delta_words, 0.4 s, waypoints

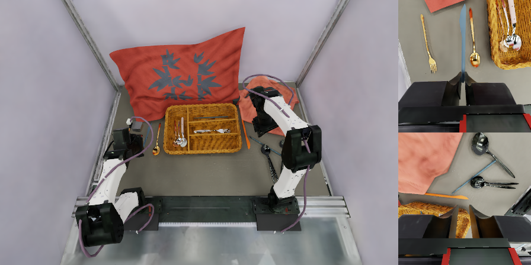R 261 845 485, 32 95 4, 26 -5 -96, 28. L -313 869 417, 8 75 66, 99 -1 -12, 8. Camera 963, -3 86 50, 100 4 0

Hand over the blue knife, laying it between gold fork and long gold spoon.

R right 85 down 2 away 17 tipaway 3 cw 7 tipright 8 open 1 L left 34 down 21 away 31 tipaway 2 ccw 7 close 8
